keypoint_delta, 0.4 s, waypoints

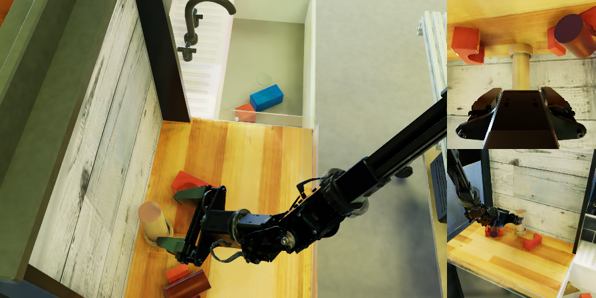R -57 506 182, -80 54 25, -30 0 -96, 51. Camera 683, 0 87 49, 100 0 0

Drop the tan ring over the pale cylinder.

done
